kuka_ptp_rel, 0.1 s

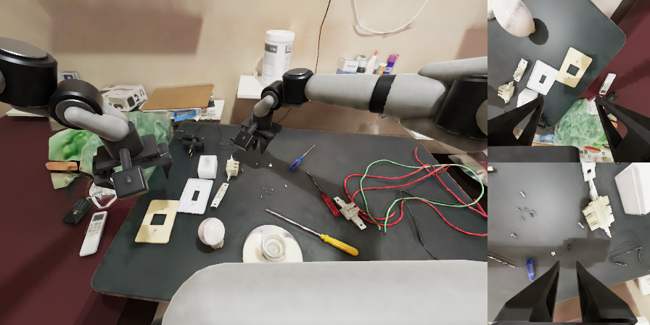R joints -69 22 -69 -82 -17 -4 -77, 531 4 77, 1 2 -100, 58 81 2, 27. L joints -104 77 -102 -106 -15 -44 -60, 339 271 155, -1 1 -100, -42 91 1, 88. Torso joints 480. Base. Camera 66 60 487, 70 -1 -71, -1 -100 0

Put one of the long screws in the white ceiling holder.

R: PTP_REL {A1 1.21, A2 -0.88, A3 -0.28, A4 0.90, A5 -1.24, A6 -0.59, A7 0.64}
R: GRIP(27.8)
L: GRIP(89.2)
SET_base({forward 0.0, left 0.0, turn_left 0.07})
